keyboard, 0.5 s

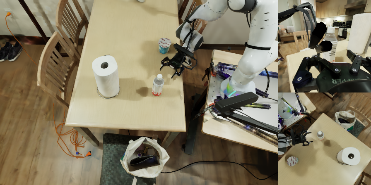R 178 1009 651, -64 6 -77, -77 -3 64, 87. Camera 1144, 1 89 46, 100 -1 0

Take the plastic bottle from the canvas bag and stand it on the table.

> s1 x1
